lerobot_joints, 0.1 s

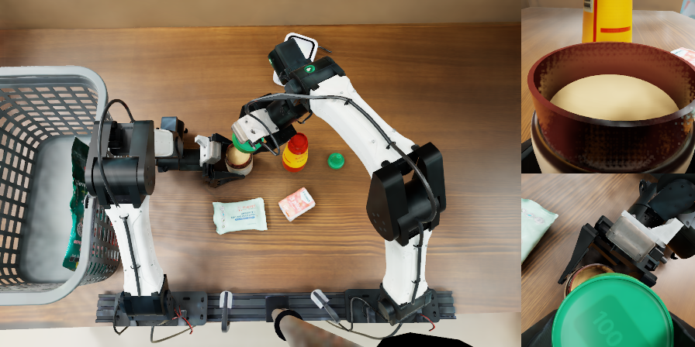R joints 28 122 105 -62 -39 -98, 353 55 155, -16 64 -75, 79 54 28, 68. L joints 0 135 65 -26 82 94, 341 82 30, -1 -99 -13, -100 1 1, 71. Camera 27 34 908, 31 0 -95, -1 -100 0
{"right_j1.pos": 27.8, "right_j2.pos": 122.3, "right_j3.pos": 104.6, "right_j4.pos": -61.6, "right_j5.pos": -39.5, "right_j6.pos": -98.0, "right_grip.pos": 66, "left_j1.pos": 0.4, "left_j2.pos": 135.1, "left_j3.pos": 65.4, "left_j4.pos": -26.0, "left_j5.pos": 81.9, "left_j6.pos": 93.7, "left_grip.pos": 69}

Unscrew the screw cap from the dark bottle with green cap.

{"right_j1.pos": 23.2, "right_j2.pos": 111.7, "right_j3.pos": 89.3, "right_j4.pos": -49.0, "right_j5.pos": -52.6, "right_j6.pos": -93.2, "right_grip.pos": 55, "left_j1.pos": 0.4, "left_j2.pos": 134.8, "left_j3.pos": 65.3, "left_j4.pos": -25.8, "left_j5.pos": 82.0, "left_j6.pos": 93.3, "left_grip.pos": 90}
